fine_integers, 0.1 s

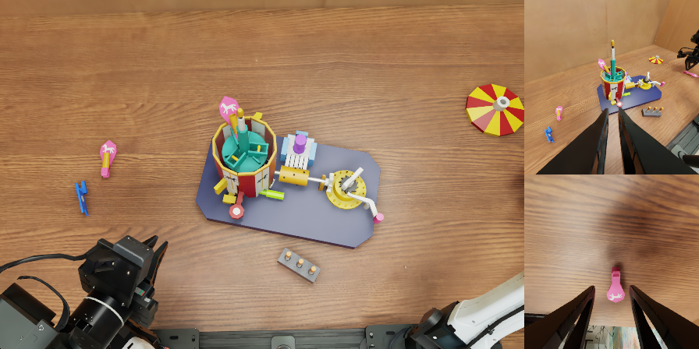R 239 -512 53, -17 -2 -98, 11 -99 0, 46. L 139 179 281, 80 -45 -41, -50 -87 -2, 14. Camera 30 36 886, 33 -1 -94, -2 -100 0
23886,-51154,5281,31134,1756,-2707,4556,13932,17949,28058,23512,-6412,15321,1398

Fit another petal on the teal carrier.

24107,-51658,4625,31147,1715,-2816,4674,13948,17943,28058,23517,-6430,15324,1401
